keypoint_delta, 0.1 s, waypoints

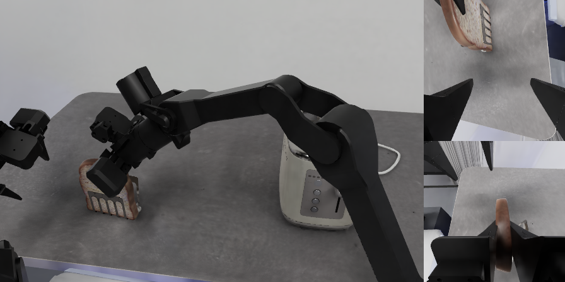R -211 421 614, -73 64 24, 25 -8 97, 10. L -339 416 584, 25 91 34, -34 41 -85, 85. Camera 547, 0 50 86, 100 0 0

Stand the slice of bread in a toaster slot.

R501500500502499510497501492 L500500500498501497500498505
